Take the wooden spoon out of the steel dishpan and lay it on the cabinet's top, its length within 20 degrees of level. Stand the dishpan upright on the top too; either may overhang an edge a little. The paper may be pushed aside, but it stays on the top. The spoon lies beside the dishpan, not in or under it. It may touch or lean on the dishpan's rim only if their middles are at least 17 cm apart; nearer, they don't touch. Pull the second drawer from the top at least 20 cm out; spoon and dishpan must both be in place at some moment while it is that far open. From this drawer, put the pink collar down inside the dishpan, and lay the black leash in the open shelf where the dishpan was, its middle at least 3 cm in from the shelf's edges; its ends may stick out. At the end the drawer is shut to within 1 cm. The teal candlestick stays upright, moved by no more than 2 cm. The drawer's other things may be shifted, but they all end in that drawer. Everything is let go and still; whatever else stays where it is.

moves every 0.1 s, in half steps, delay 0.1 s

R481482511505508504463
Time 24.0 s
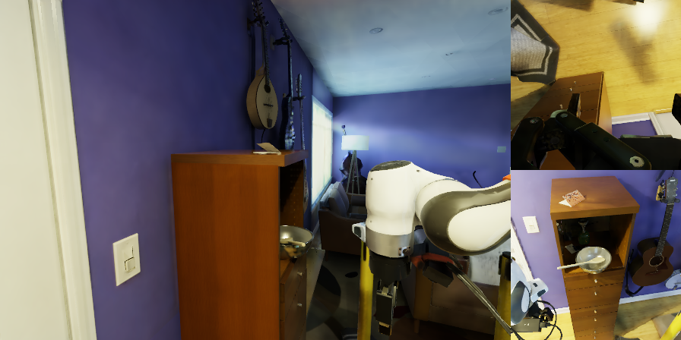C507 R567601374506600506445508417087e669496327

R465466521508516506463
R437436539515528511465
R415416553520538514474
R400402561524544516483
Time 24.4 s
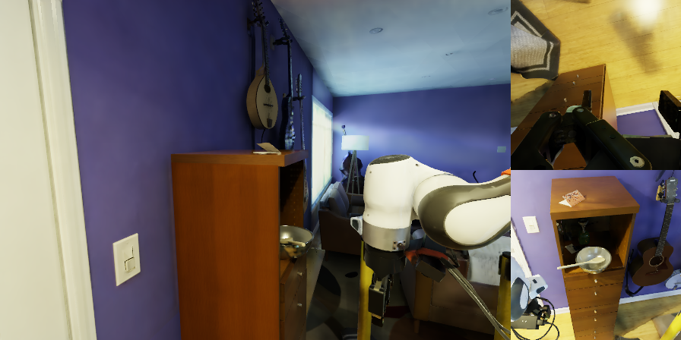C507 R561595377501599510437509423058e667496327

R394398565524548516492
R391398565524548516500
R389400565524550516500
R394404569524550516500
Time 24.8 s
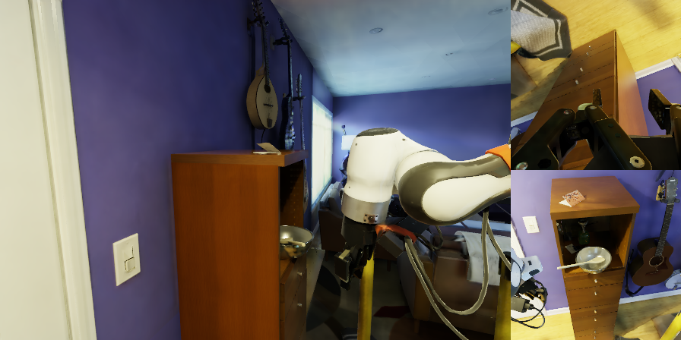C507 R549582385496598521422510439049e661495326

R398408571524550516500
R415422577520548514500
R430436582518546513500
R450454572515538511500
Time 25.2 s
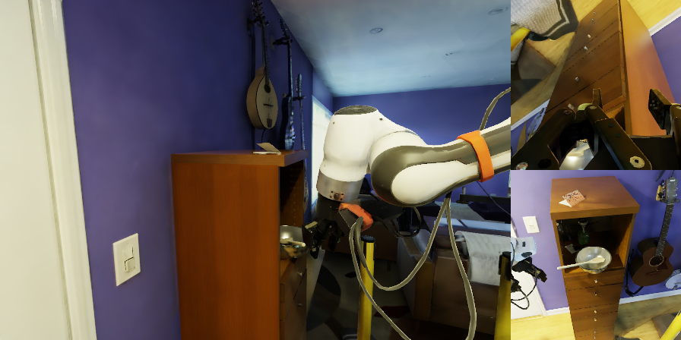C507 R534568397493593536408507462049e651493328

R468468576513534511500
R480478575513530511500
R485482573514528509500
R488486563512524508500
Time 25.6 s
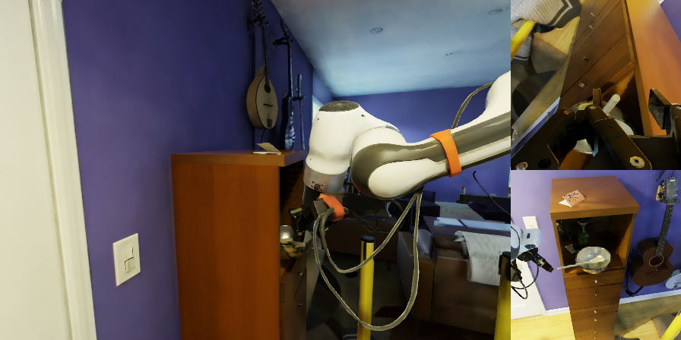C507 R531564407494590543403504478049e645492331

R488490552510520507500
R488492543508516506500
R492494536506512505500
R492494531505510504500
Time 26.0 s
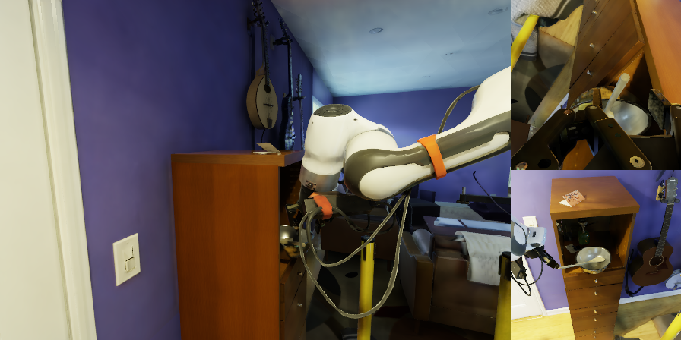C507 R531564414496588547401502486049e642492333

R493494528505510504500
R493494528505508504500
R494494526507508503500
R492494525505508503500
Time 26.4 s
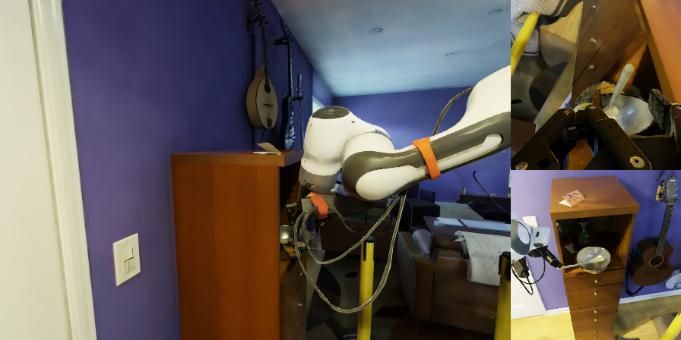C507 R531564417496588548401501490049e642492334

R493494519505506503500
R492494512
R491494509
R492494507
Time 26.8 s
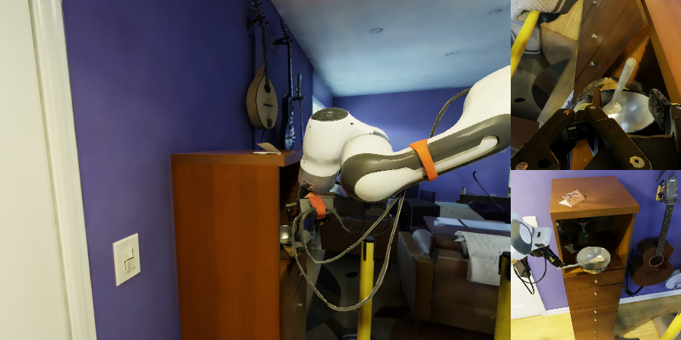C507 R531564419496587549400500491049e641492334

R492494507
R494494508
R495494506
R496496505
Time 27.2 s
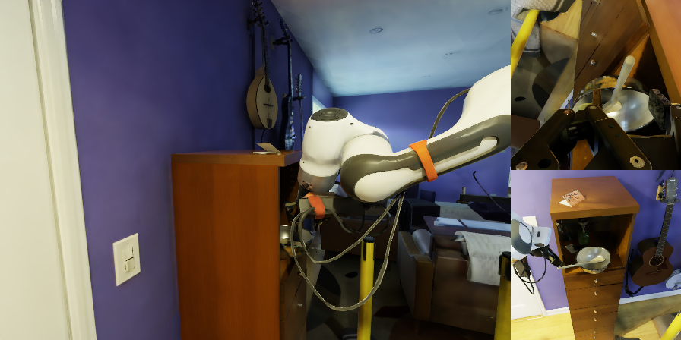C507 R531564419496587550400500492049e641492334

R496498503
hold
hold
hold
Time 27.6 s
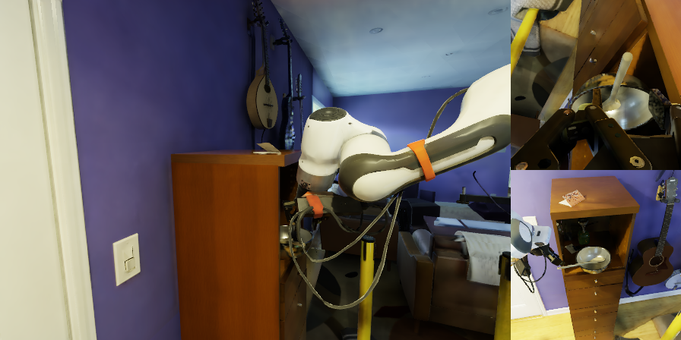C507 R530563420496586550400500492049e640491335

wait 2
R499516506
R498532514
R494548522
R493560523
R496548518
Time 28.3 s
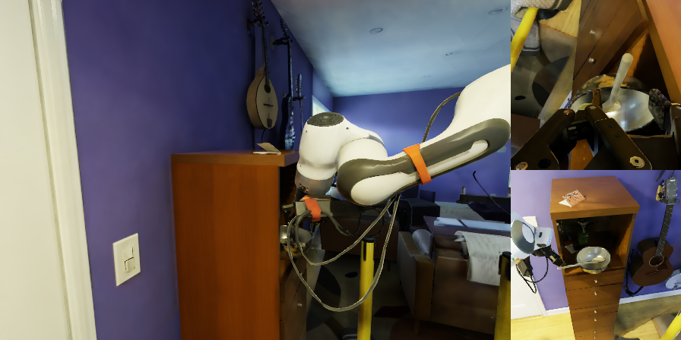C507 R529568422496586550400500492049e638491337

R498544514
R498538513
R499536511
R501530507
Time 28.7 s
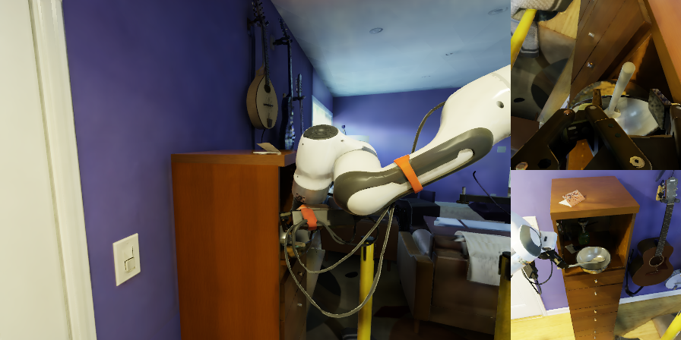C507 R528573425496587550400500492049e636491341

R502528505
R502524505
R504524506500498500500
R504524506
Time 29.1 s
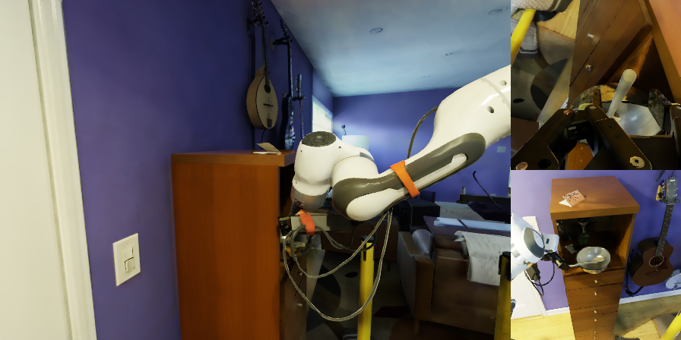C507 R528576426496587550400500492049e635491343

R504524506
R504524506
R504518502
R504514500
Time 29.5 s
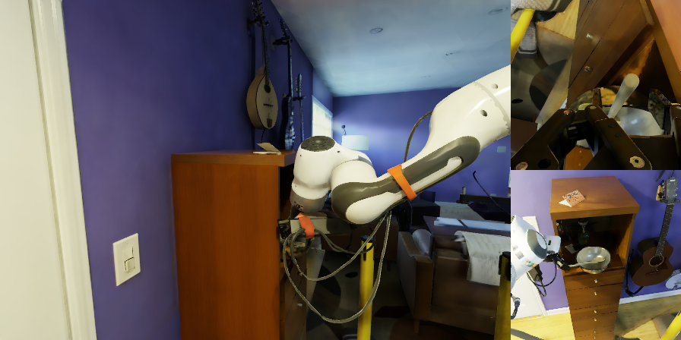C507 R527579427496587550400500492049e634491345

R505510498
R506506496
R506506496
R506506496
R507506499
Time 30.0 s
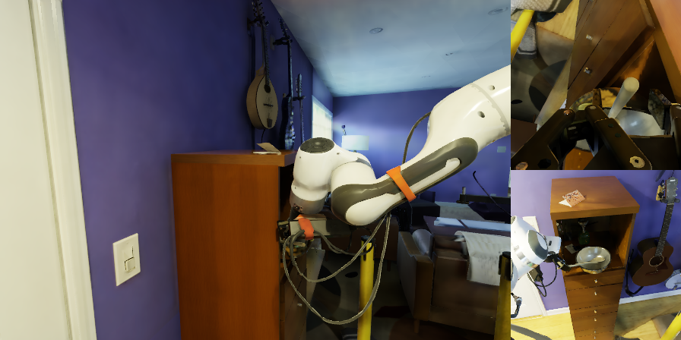C507 R527580427496587549400500492049e634491345

R507502499
R507500499
R504496500
R504494500
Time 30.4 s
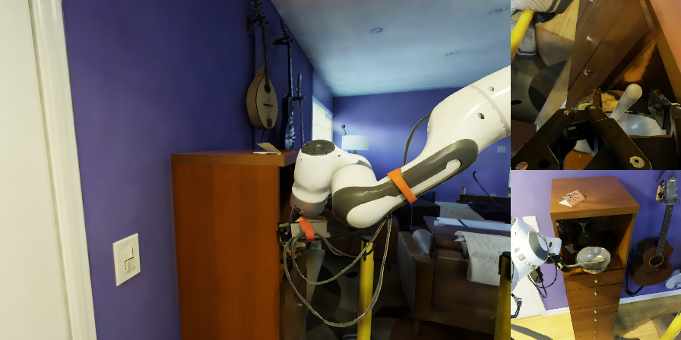C507 R528581427496587549400500491049e634491345

R504494500
R503496499
hold
hold
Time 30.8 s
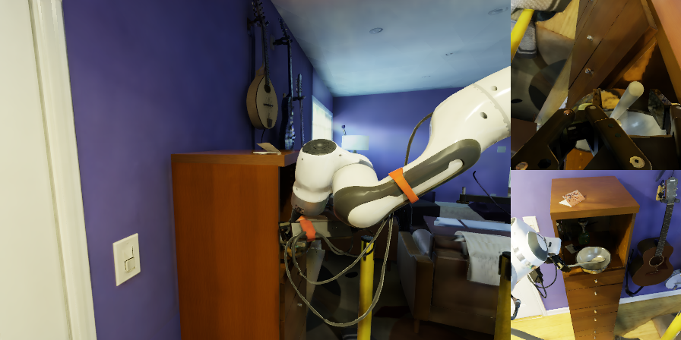C507 R528580427496586550400500492049e634491344

R500502500500500500460
R500502500500500500460
R500502500500500500460
R497500501500500500462
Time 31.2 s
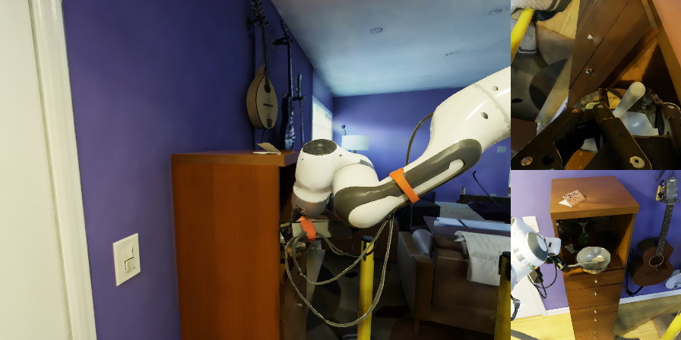C507 R528580427496586550400500492029e634491344

R497500501500500500471
R497500501500500500480
R497500501500500500489
R497500501500500500490
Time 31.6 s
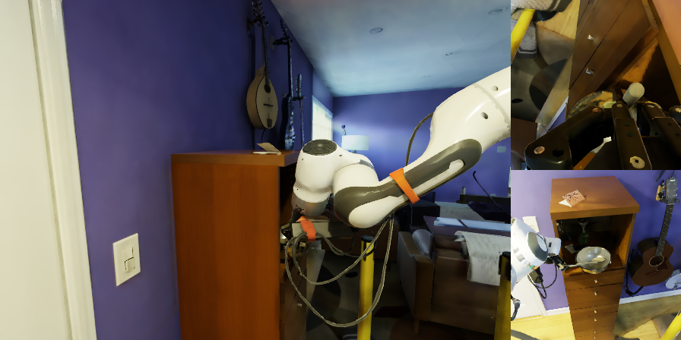C507 R528580427496586550400500492010e634491344

R497500501500500500490
R497500501500500500490
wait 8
R499474493
R499446484
R514412476500496500490
R534386465500494500490
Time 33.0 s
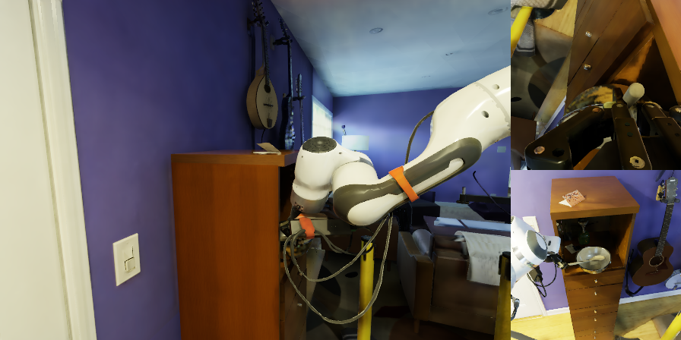C507 R527576427495586551400499492010e636491342

R575382467503484499490
R610388473507476499490
R629416480509474500490
R635444482509474500490
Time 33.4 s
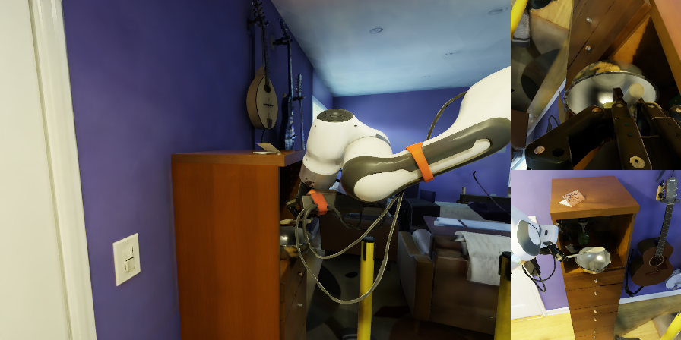C507 R533560426491584553401498485010e643492333

R626462483508474502490
R593482482505478503490
R587484484505476504490
R587482486505474504490
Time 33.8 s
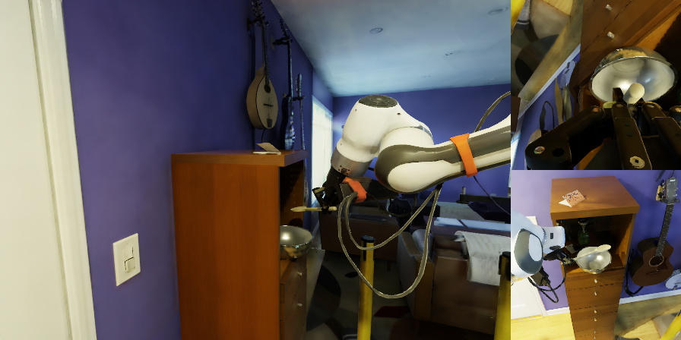C507 R550553426485581557403500475010e658496320

R595476488506472505490
R576482485504478506490
R577480482504476506490
R580480481504474506490
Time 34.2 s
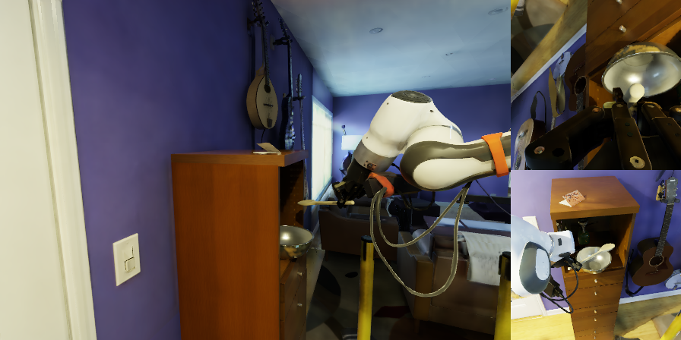C507 R562548428480579558406500467010e668501315

R589476485505470507490
R570484483504476506490
R570480483504474506490
R571478485505472507490
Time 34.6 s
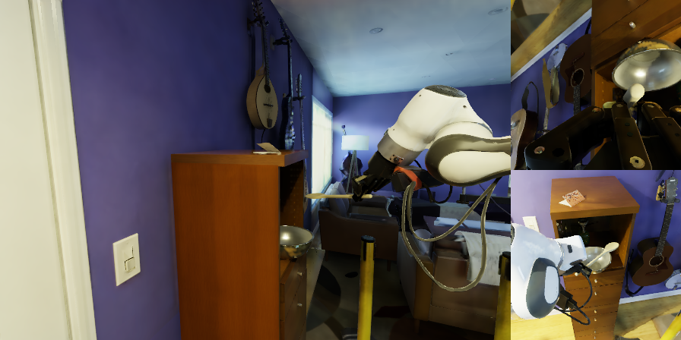C507 R572544429474577559409500460010e677507311

R579472491505468507490
R562480490504472506490
R569464500505466507490
R579448511506458505490
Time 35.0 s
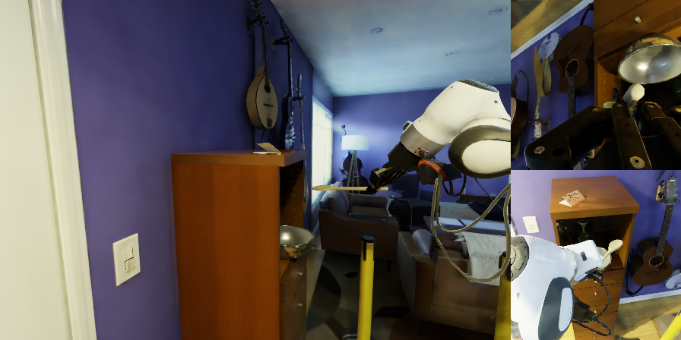C507 R584538431465573559414500450010e688515309

R582424533506452505490
R578406546505448504490
R558392559503446504490
R540386570501444503490
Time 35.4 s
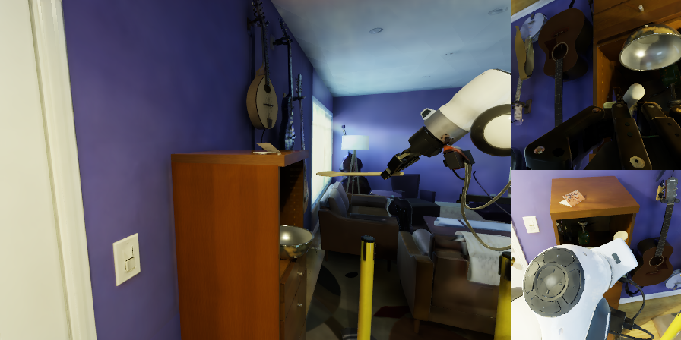C507 R597525438452569554425500433010e697519314

R527384577499444502490
R519384585497444501490
R506384594497446501490
R495384599500448500490
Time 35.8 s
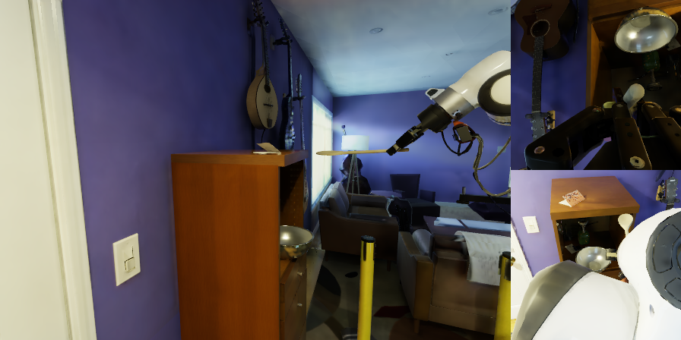C507 R604510448440567545440500420010e703517328

R470404596500456500490
R447424588499462497490
R433440579499468497490
R445460556499476497490
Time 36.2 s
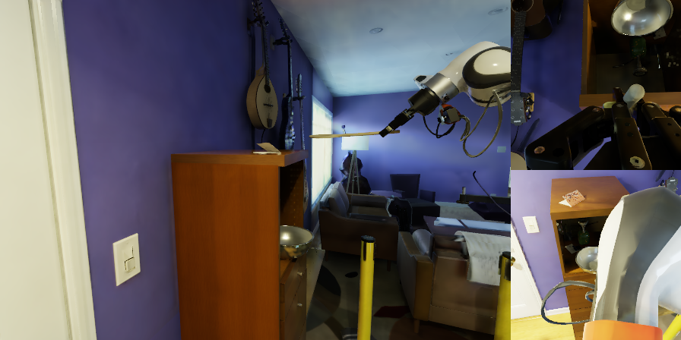C507 R601496463432566533457500410010e699510348

R437474548499482497490
R430484544499486497490
R418490547498486499490
R431494538498488499490
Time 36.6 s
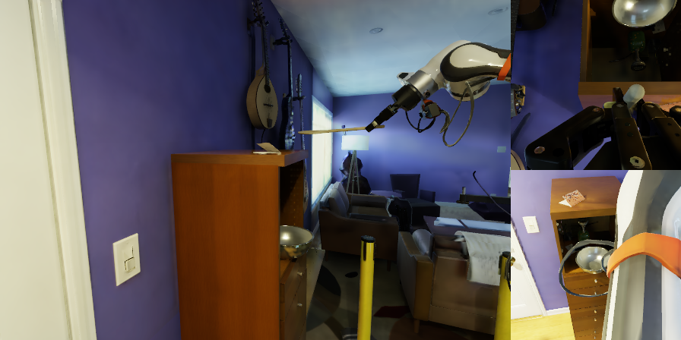C507 R593493470432567530460501408010e692505358

R425494542500490500490
R420494546501492503490
R411494551501492503490
R427496542501492503490
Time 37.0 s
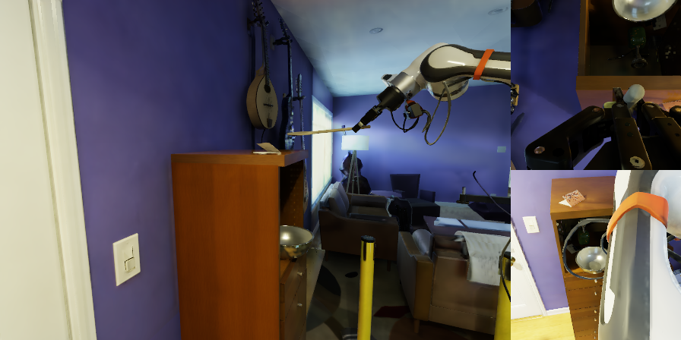C507 R584493475432567529461500408010e685502363

R424496543501492503490
R419494545501492503490
R410494550501494503490
R427494542504494502490
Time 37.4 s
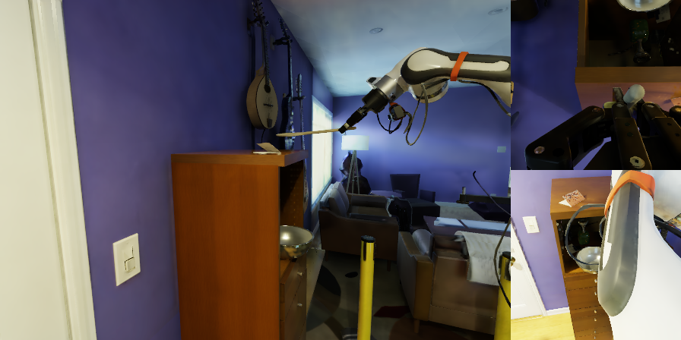C507 R572494481431567527462499407010e676499369

R422492543504494502490
R421492544504494502490
R411492551504494502490
R427492541504494502490
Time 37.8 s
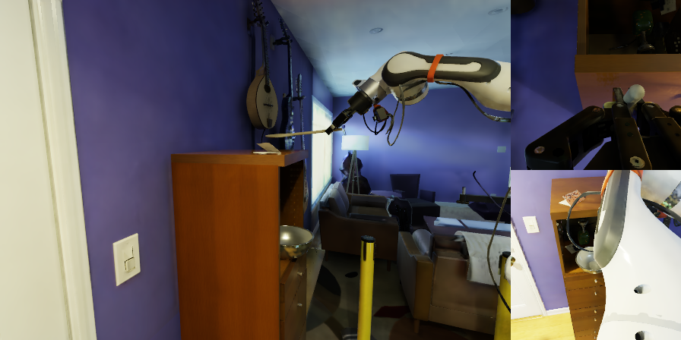C507 R563494486431567527463499407010e667497374

R426488540504496500490
R423486541504496502490
R414488545504494502490
R430490531503494504490
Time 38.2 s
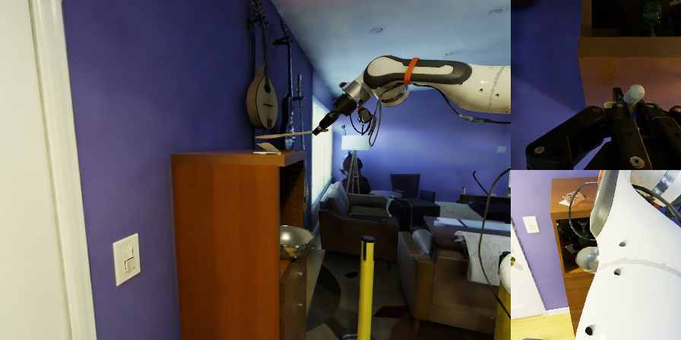C507 R551494494432568528462500407010e655497381

R430502531501494503490
R432514536
R430520540
R435538533496496505490
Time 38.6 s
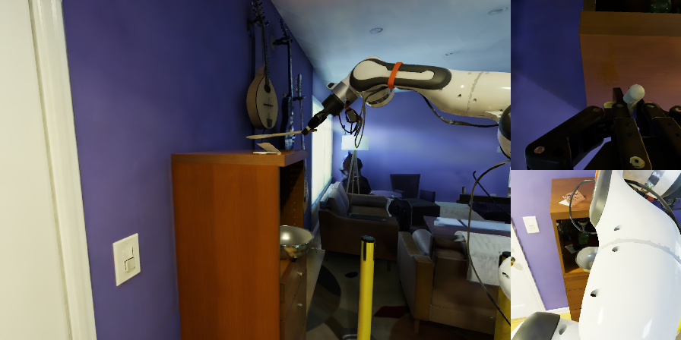C507 R543495497433568529463503407010e649499387

R447548528495494506490
R458550522497496507490
R470542517497496505490
R474540512
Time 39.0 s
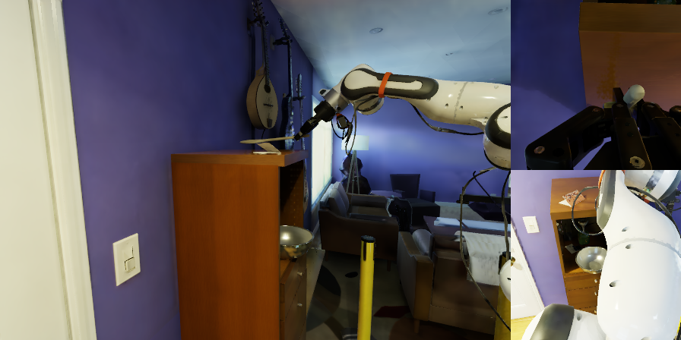C507 R537500501431567528463501407010e647503392

R475536506
R476534504
R479534503
R480534504
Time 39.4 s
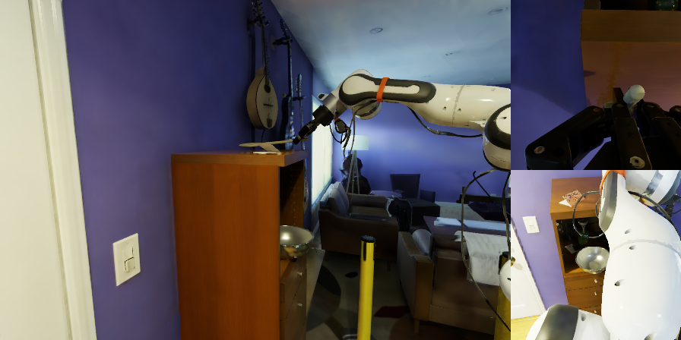C507 R536504502431567528463501407010e647503393

R483536503
R485534504
R488528503
R490522502
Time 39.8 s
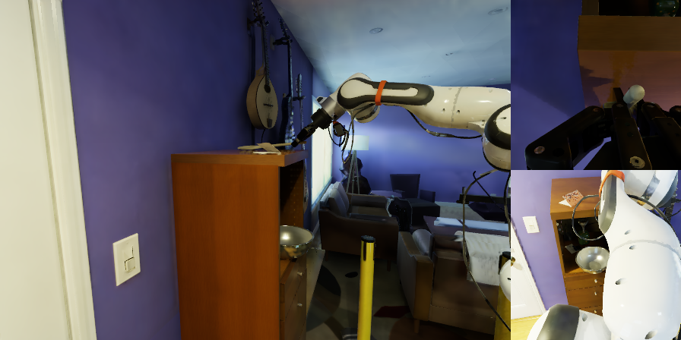C507 R535506502431567528463500407010e648503393

R490518502
R493516501
R491516500
R491516500
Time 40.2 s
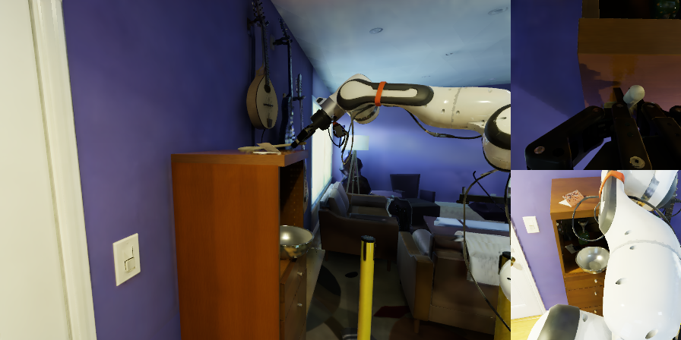C507 R535507502431567528463500407010e648503393

R491514500
R494510499
R496506498
R496502498
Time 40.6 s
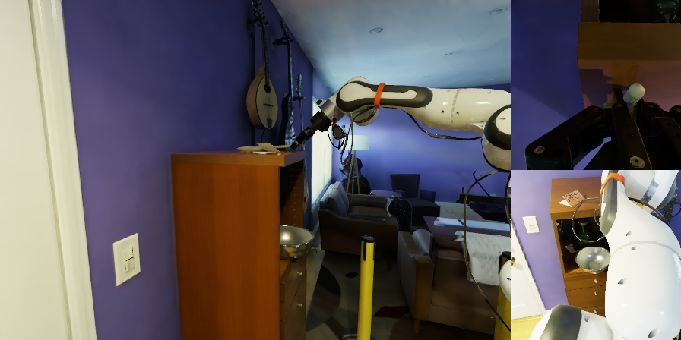C507 R534508503431567527464500407010e648504394

hold
hold
hold
hold
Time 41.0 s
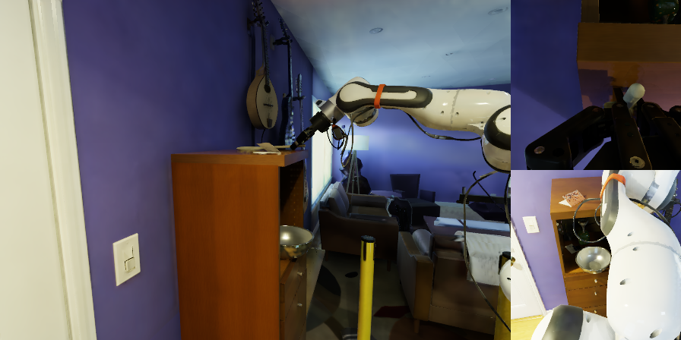C507 R534509502430567527465500407010e648504394

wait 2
R500500500500500500535
R500500500500500500535
R500500500500500500535
R500500500500500500526
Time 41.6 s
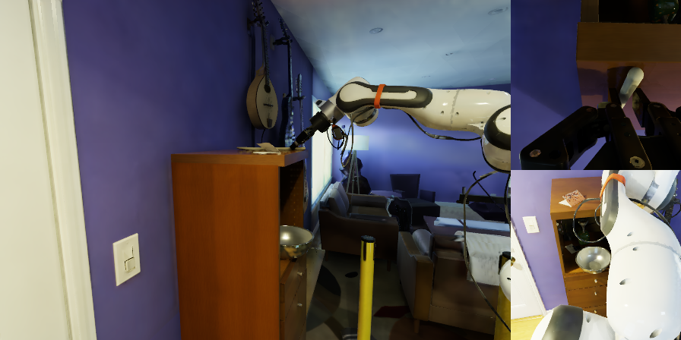C507 R534509502430567527465500406028e648504394

R517478493500500500517
R531456486500500500509
R556446471503494495500
R575444458504490491500
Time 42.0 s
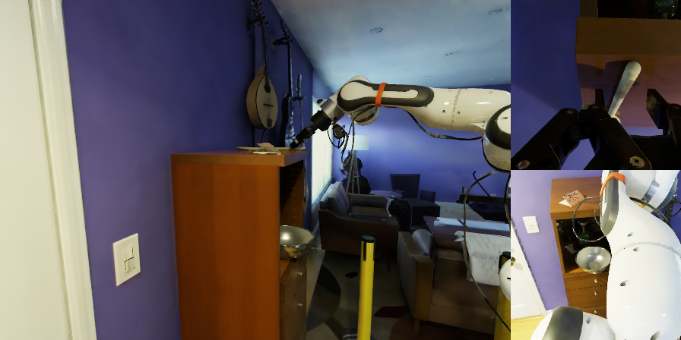C507 R536505501430566526466501406045e650503393

R580452454506488487500
R580472443510482483500
R578494433512478479500
R569510435512478479500
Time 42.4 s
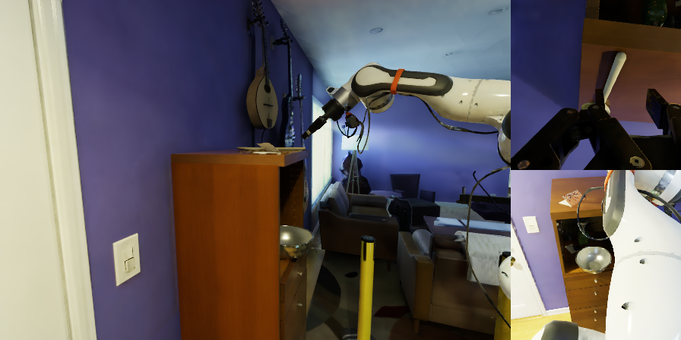C507 R546498496431568525473507404045e655501389

R568526433512476475500
R567538430513472473500
R553540441511476477500
R549550439514474476500
